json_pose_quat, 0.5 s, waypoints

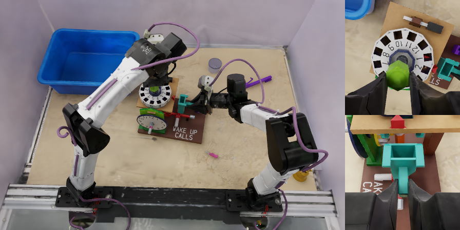R 335 -73 129, 18 95 -27, 98 -18 0, 12. L 345 62 257, 55 14 -82, 18 -98 -5, 30. Camera -158 -1 963, 47 0 -88, 2 -100 2
{"right": {"position": [0.335, -0.073, 0.129], "rotation": [0.385, -0.612, -0.511, -0.465], "gripper": 0.012}, "left": {"position": [0.345, 0.062, 0.257], "rotation": [0.052, -0.952, -0.078, -0.292], "gripper": 0.030}}

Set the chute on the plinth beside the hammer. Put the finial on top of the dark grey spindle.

{"right": {"position": [0.335, -0.070, 0.128], "rotation": [0.386, -0.605, -0.514, -0.469], "gripper": 0.000}, "left": {"position": [0.351, 0.061, 0.265], "rotation": [0.036, -0.950, -0.088, -0.298], "gripper": 0.016}}
